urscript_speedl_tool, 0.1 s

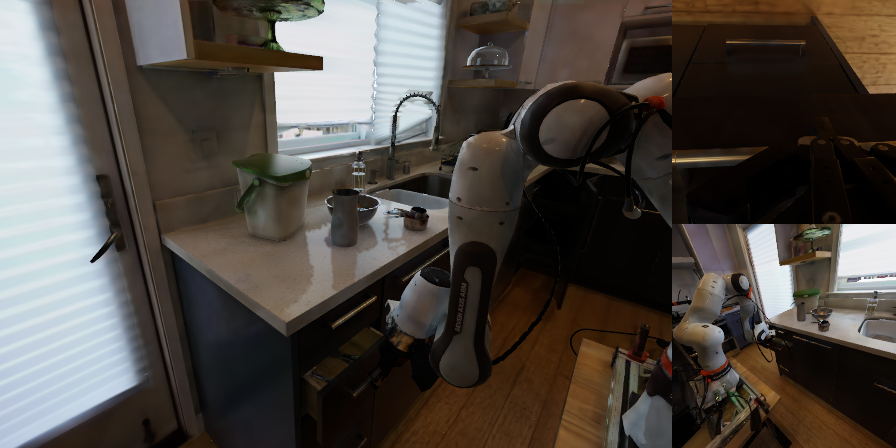R 105 644 591, -28 95 14, -66 -9 -74, 0. Camera 417, 0 36 93, 100 -1 0

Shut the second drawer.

speedl(in_tool([-0.079, -0.005, 0.034, -0.04, -0.14, -0.03]), a=5)
rq_move(254)
